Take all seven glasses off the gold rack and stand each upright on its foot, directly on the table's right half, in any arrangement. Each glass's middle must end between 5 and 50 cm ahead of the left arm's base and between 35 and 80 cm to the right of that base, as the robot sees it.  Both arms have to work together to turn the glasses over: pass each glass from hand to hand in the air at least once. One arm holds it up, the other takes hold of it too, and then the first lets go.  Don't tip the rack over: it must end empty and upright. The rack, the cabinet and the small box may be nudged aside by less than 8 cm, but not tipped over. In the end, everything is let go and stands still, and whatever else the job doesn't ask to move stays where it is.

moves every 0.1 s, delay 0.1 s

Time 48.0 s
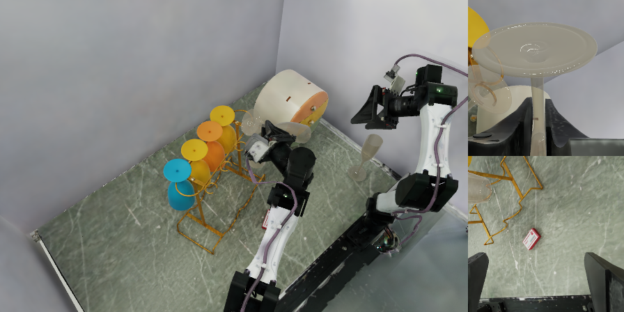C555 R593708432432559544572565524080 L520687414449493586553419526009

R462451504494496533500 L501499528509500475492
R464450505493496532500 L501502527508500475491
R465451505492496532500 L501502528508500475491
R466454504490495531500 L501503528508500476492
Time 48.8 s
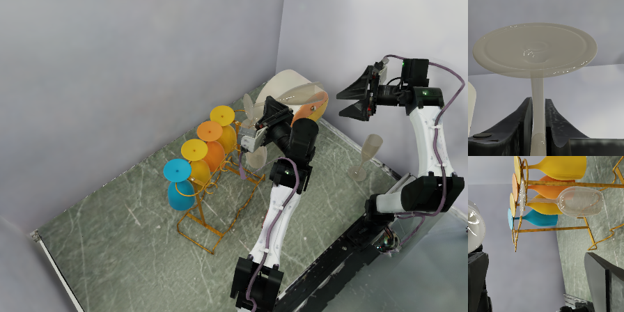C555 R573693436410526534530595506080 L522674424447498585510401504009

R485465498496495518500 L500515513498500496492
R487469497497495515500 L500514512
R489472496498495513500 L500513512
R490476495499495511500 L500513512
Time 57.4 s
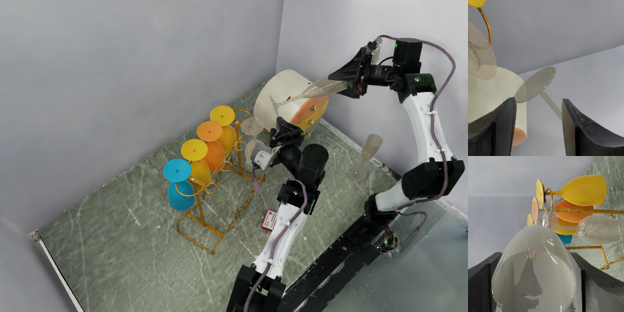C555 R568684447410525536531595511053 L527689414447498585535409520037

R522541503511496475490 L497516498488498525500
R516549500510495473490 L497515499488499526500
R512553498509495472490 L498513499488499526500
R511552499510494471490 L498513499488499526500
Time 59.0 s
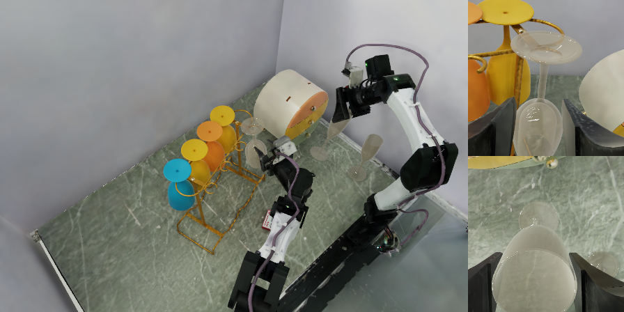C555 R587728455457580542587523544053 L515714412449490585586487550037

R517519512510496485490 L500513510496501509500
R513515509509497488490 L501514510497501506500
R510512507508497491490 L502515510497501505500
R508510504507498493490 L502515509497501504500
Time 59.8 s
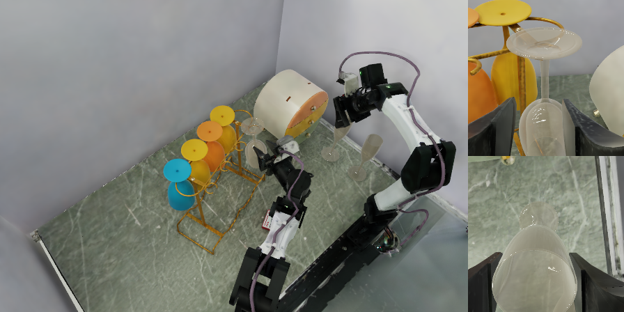C555 R592738458469582547587505549053 L514716413451489586587497549037

R504505501504498496490 L501501502
R503503501504498497490 L500497500
R503502500503499497490 L499497499
R503501499503499497490 L499497499
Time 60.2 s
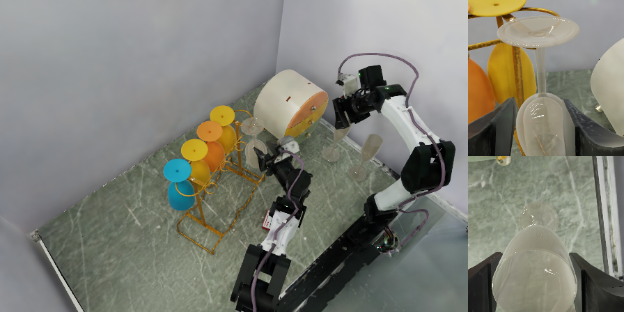C555 R592739459469582548587504549053 L515719414451489587587498549037

R503501499503499497490 L499497499
R503501499503499498490 L500497499
R502500499502499498490 L499497499
L499497499
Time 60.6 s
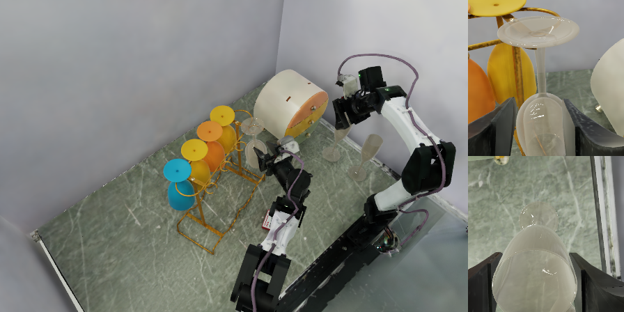C555 R593739459470582549587502550053 L514719414451489587587498549037

L500497499
L500497499
L500497499
L500497499
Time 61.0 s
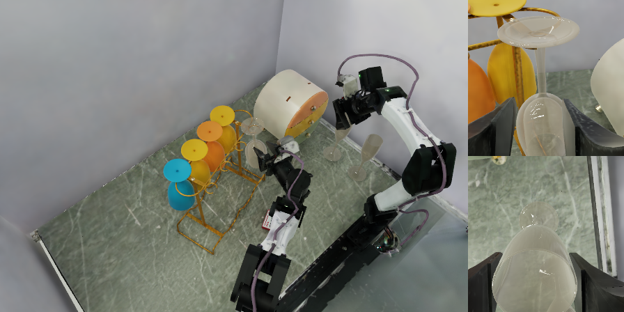C555 R593739459471582550587500550053 L514719414451489587587498549037

L499497499
R500506500 L496503508
R500510500501500500490 L493507515501500499500
R500511500 L493508516
R500509499 L494509520
R499504502 L498509520
R499502502 L499506520502502499500
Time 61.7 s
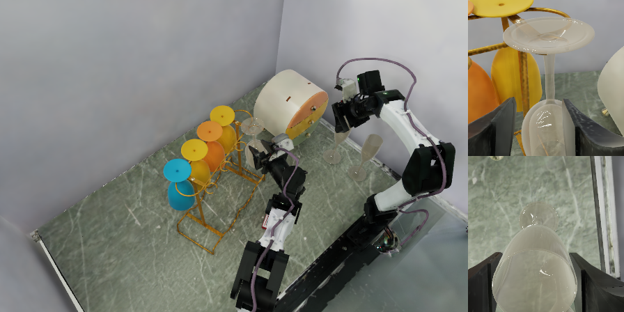C555 R593743458471582549587500550053 L511720417450490586586499550037

R500503501 L499505519502502499500
R500502500 L500505514
R500503500 L501504513
R500504500 L501502513502502498500
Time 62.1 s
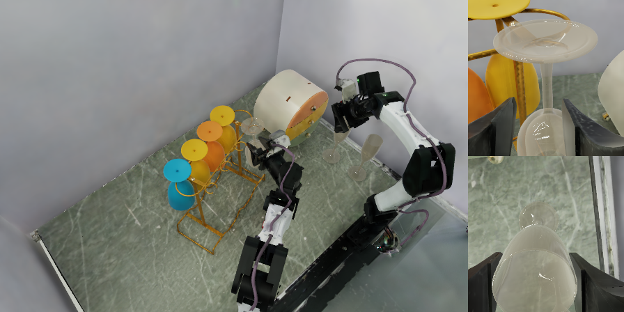C555 R593743459471581551586500550053 L509721420450489586587499550037

R500505500 L500502514502502498500
R500506500 L499504515
R500507499 L499506513
R500506499 L502507511499502499490
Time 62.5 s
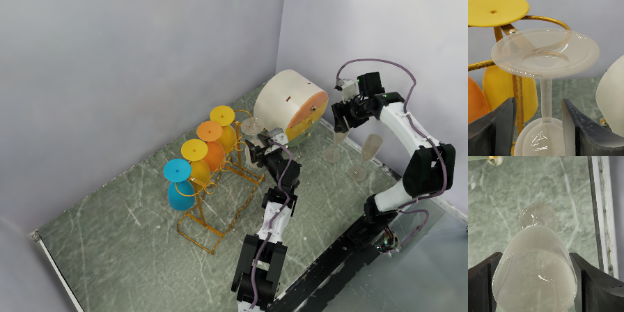C555 R593743459471581552586499550053 L508720423450488586587497550037

R501507498 L503507509499502500490
R501506499 L504506508499502500492
R501506499 L504506507
R501507498 L503507507
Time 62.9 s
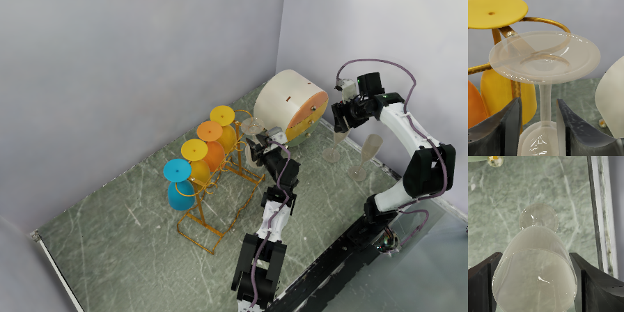C555 R593743459471580552586499550053 L508720424451488586587496549028

R501506498 L503507506
R501506498 L502506504
R501506497 L501503501499500500490
R502506496497500499490 L500499500500500500490
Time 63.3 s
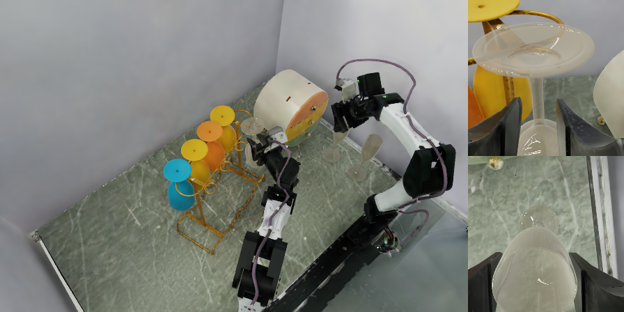C555 R592743460470580553586499550052 L509722425452489587588497548027

R502506496497500499490 L499498499501499500492
R502506496497500499490 L499498499
R501506496497500499490 L499498499
R501506496 L499498499
R501506496 L499498499
R501506496 L499498499501499500482
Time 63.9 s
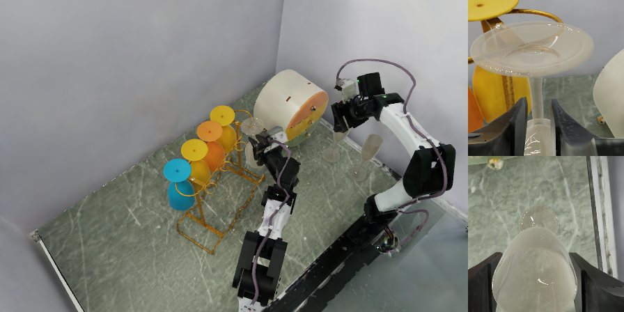C555 R592743460470580553586499550052 L509722425452489587588497548018

R501506496 L499498499501499500482
R502506496 L499498499501500499489
R502506496497500499490 L500499500500500500492
R502506496497500499490 L500499500500500500492
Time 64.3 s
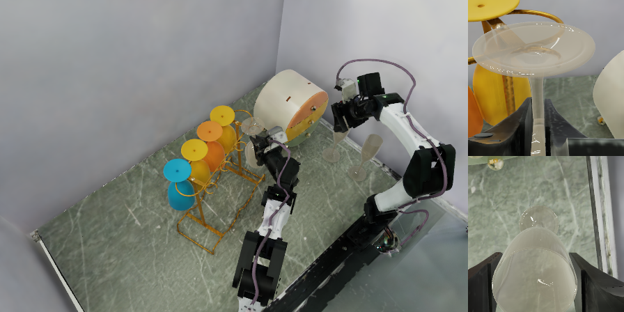C555 R592743460470579553586499551052 L509722425452489587587497548008

R501506496497500499490 L500499499500500500492
R501506496497500499490
R501506496497500499490
R502505496497500499490
R502506496497500499490
R502506496497500499490
R501506496497500499490
R501505496497500499490
R501505496497500499490
R502506496497500499490
R502505496497500499490
R502505496497500499490
R501505496497500499490
R501505496497500499490
R501505496497500499529 L500495498
R502505496497500499529 L501490497
R501504497498500499525 L502487494
R499490504504500501500 L503483491
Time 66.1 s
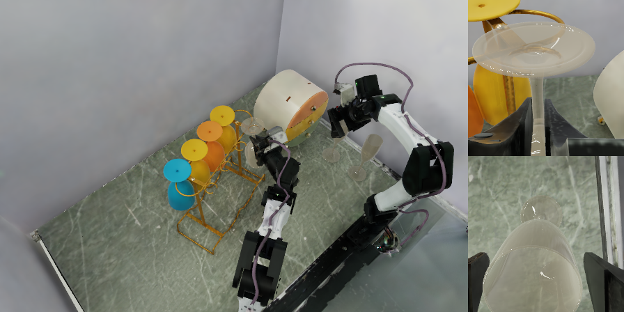C555 R593748457472584547586501551079 L509722425451489587587497549008

R500473505508500502500 L508483487
R503464501508500502500 L512482484
R506451495507500502500 L518481481
R508441492507500502500 L526482479
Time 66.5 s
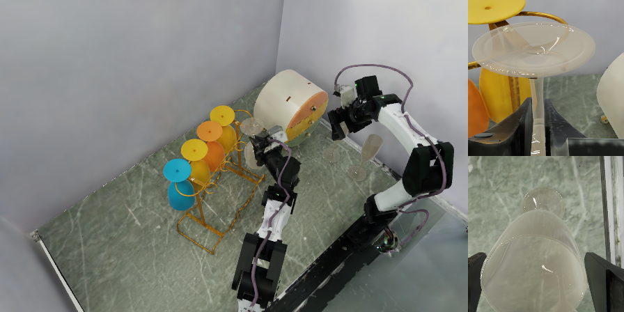C555 R594747456472585546586501551080 L509721423450490586587498550008

R507450493506500502500 L522485482
R502453488502501506500 L518484483504500495492
R497456483498500510500 L513481483506499491492
R494458485497500511500 L510481484507499489492
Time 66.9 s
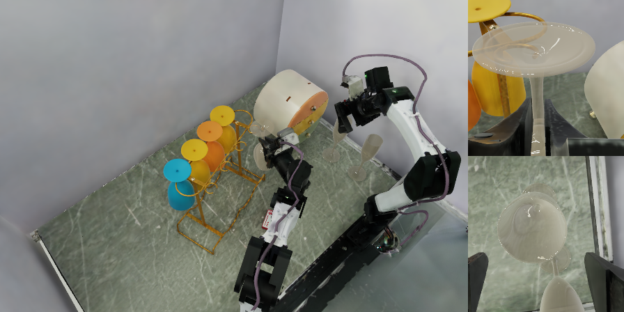C555 R596734453472583549587499550080 L516719420451490586587496549008

R486459485495501517500 L511476485510500484492
R478466484492501521500 L510472486513501480492
R472469483488501525507 L508471488515501476492
R469469485488501528507 L507468489517501474492
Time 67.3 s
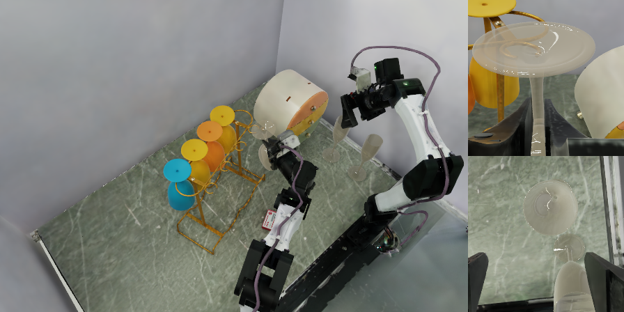C555 R595724449464581546587511549081 L518716418448491585585483550008

R467467484488501529505 L505465490518501473492
R467465483488502530500 L504463492519501472492
R467461482488502530500 L502462493519502472492
R467458483488501531500 L500462494519502472492
